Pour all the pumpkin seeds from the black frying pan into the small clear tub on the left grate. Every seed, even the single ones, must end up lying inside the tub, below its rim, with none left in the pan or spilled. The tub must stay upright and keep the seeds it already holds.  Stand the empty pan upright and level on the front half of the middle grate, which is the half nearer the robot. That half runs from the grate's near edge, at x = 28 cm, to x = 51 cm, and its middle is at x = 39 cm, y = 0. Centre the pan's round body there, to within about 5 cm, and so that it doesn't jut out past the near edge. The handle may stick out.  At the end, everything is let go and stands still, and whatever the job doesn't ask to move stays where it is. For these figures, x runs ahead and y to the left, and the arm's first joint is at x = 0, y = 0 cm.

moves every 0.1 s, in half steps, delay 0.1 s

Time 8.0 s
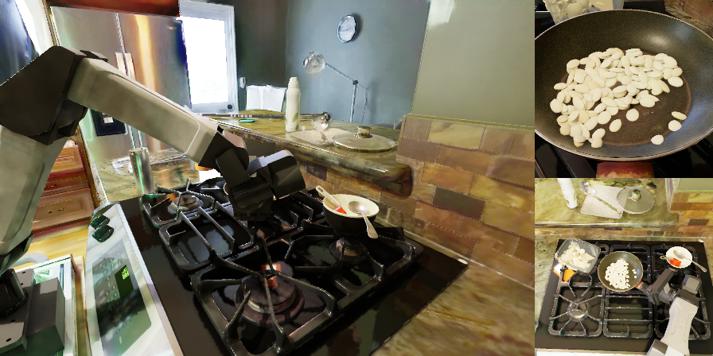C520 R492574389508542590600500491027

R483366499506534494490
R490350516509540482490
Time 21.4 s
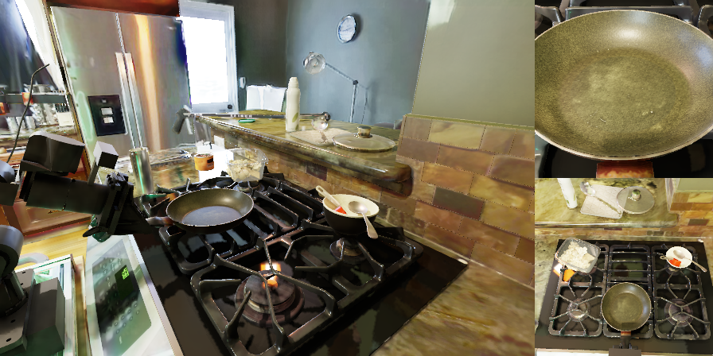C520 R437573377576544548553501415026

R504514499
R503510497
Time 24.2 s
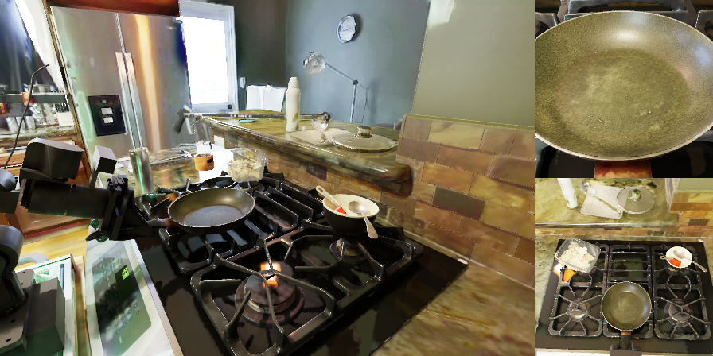C520 R437575377577541548552501415045

R486428490491498511510
R484408488489498512500
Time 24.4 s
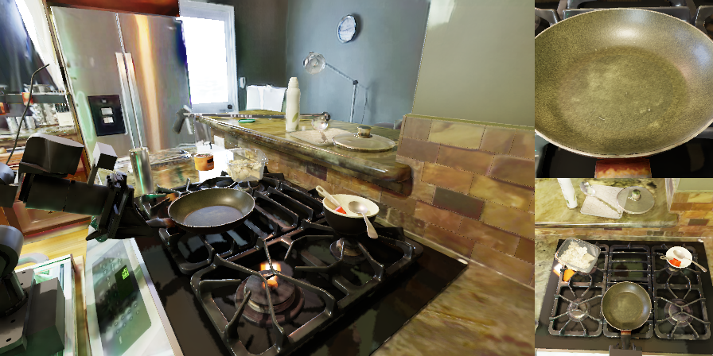C520 R437571377577543548552501415052

R479422488488498514506
R475450487485496518500
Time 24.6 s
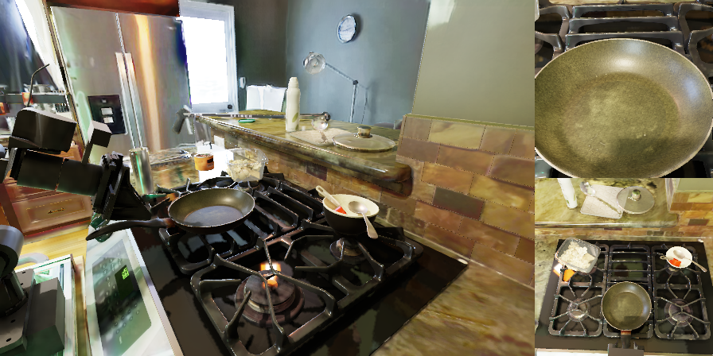C520 R437561376577542547552501414055

R475492487485496518500
R477512488486496515500
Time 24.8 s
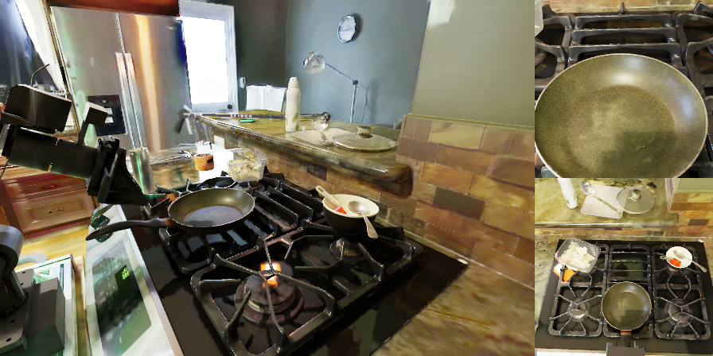C520 R436555376576545547552501414057

R483518493489496512500
R490510495494496506500
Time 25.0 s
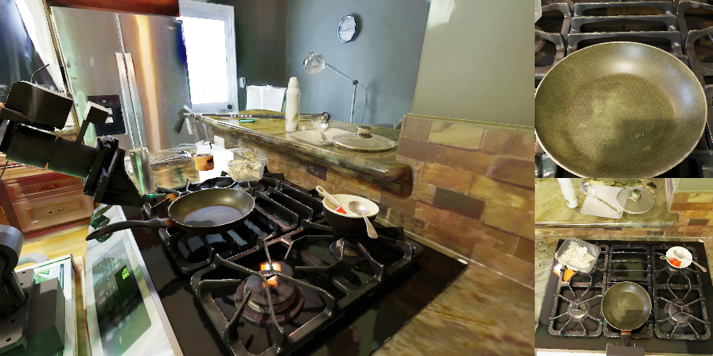C520 R435556375574549546552501415057

R496500499
R499494503
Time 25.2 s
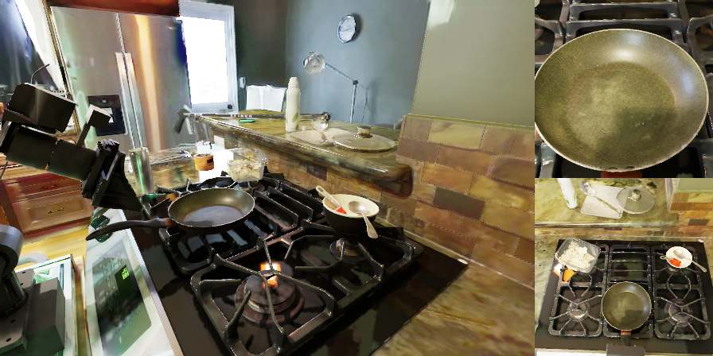C520 R434558374573552545552501415057

R499492503
R499492504
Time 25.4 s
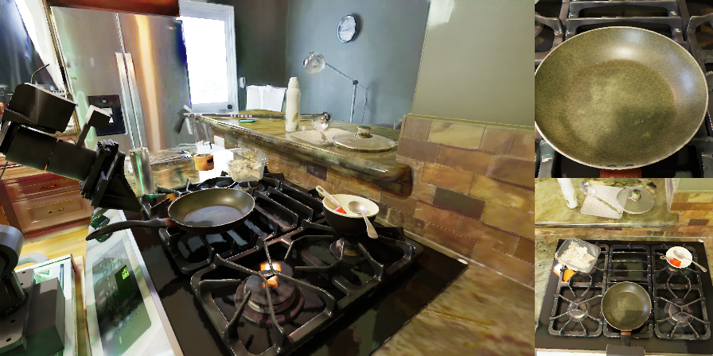C520 R434558374573552545552500415057

R499496503
hold
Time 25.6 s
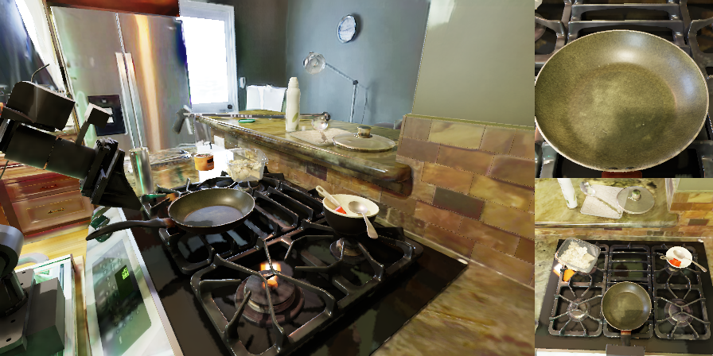C520 R434557375573551545553500415057

hold
hold
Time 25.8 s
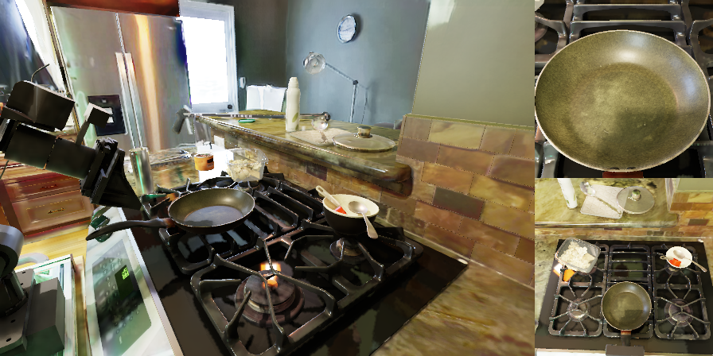C520 R434557375572551546554500416057

hold
hold
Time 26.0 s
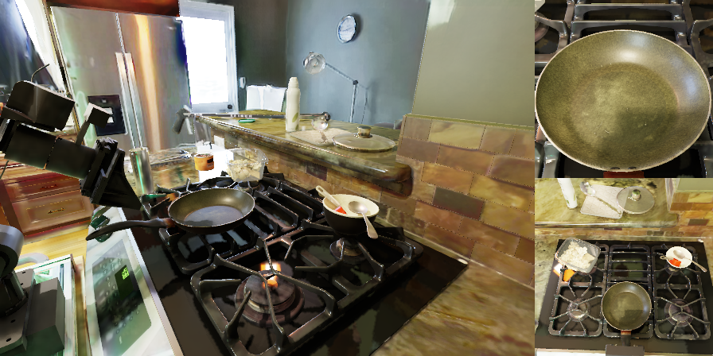C520 R434557375572551546554500416057

hold
hold
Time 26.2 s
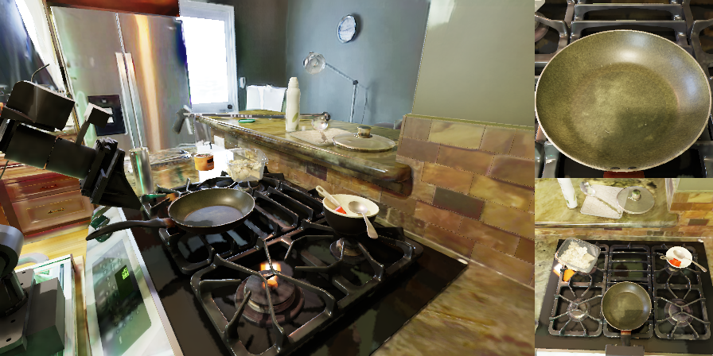C520 R434557375572551546554500416057

hold
hold
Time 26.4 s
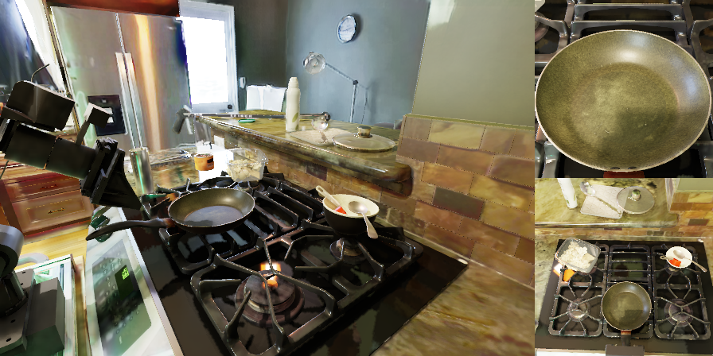C520 R434557375572551546554500416057

hold
hold
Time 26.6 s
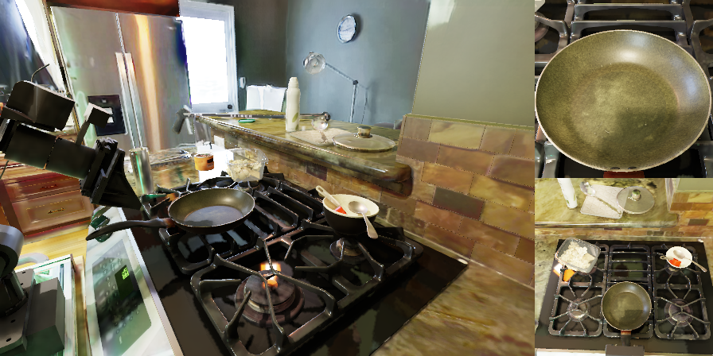C520 R434557375572551546554500416057

hold
hold
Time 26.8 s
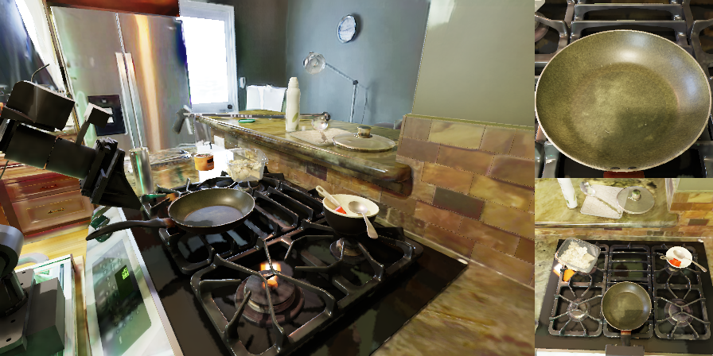C520 R434557375572551546554500416057

hold
hold
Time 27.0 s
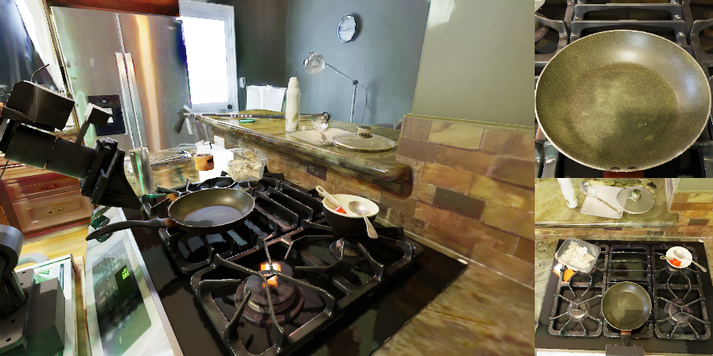C520 R434557375572551546554500416057

done
